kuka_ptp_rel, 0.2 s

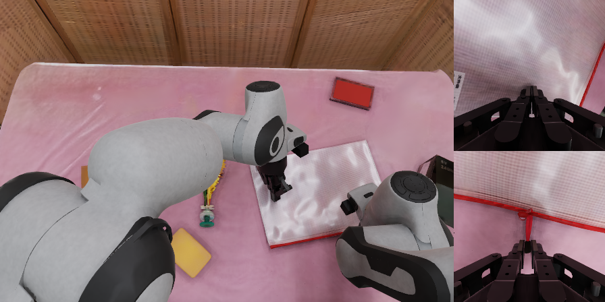R joints -21 8 6 -157 -22 153 -64, 327 -346 34, -21 -10 -97, 42 -91 1, 9. L joints -16 44 -17 -99 -14 122 -12, 454 -130 27, -46 -19 -87, -70 -52 49, 1. Camera 235 -10 874, 37 1 -93, 5 -100 0

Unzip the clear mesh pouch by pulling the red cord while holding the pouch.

R: PTP_REL {A1 -1.73, A2 0.24, A3 -1.68, A4 0.27, A5 -0.06, A6 0.19, A7 -0.97}
R: GRIP(0.5)
L: GRIP(0.3)
